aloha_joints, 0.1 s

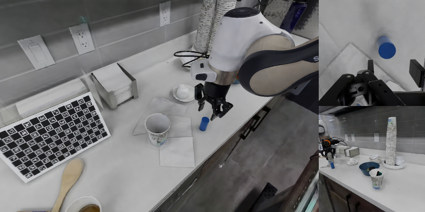R joints 23 2 1 -132 -1 135 -65, 471 211 110, 1 0 -100, -100 -1 -1, 54. Camera 273 600 581, 52 -43 -74, -63 -78 1
[0.400, 0.039, 0.024, -2.309, -0.013, 2.354, -1.131, 0.61]

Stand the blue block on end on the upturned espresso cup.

[0.394, 0.084, 0.017, -2.336, -0.015, 2.425, -1.140, 0.62]
